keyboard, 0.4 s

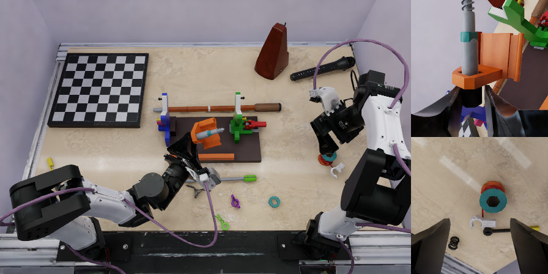R 350 839 435, -27 94 21, 77 8 63, 73. L -46 785 414, 56 -8 82, 49 84 -25, 25. Camera 957, -1 88 48, 100 1 0

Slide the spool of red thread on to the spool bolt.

R> d9 f10 i1 q1 l3 L> x12
